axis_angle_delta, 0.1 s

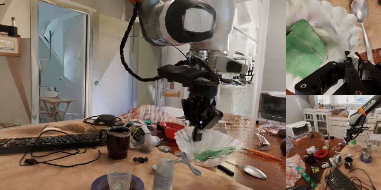R 611 -127 105, 6 12 -99, 32 94 14, 7. Camera 173 -394 249, 67 73 -9, 74 -67 4

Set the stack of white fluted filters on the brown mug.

position: -2.6 4.8 2.4; rotation: -0.26 0.90 -0.34 1.7; gripper: 0.0
